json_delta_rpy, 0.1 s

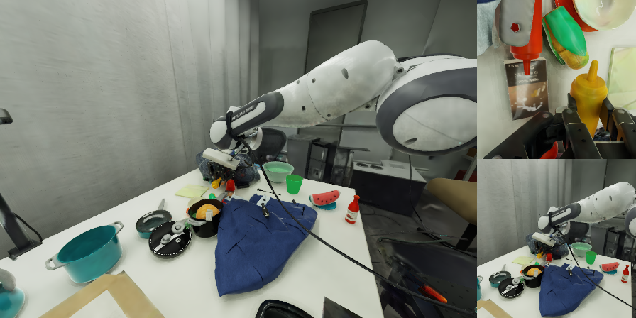R 848 -121 80, 32 7 -94, 90 27 33, 27. Camera 429 357 410, 50 -80 -33, -85 -53 -1

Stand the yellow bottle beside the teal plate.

{"arm": {"position": {"x": 0.1, "y": 0.3, "z": 0.4}, "rotation": {"roll": 0.2, "pitch": 0.0, "yaw": 0.1}, "grip": 0.00}}
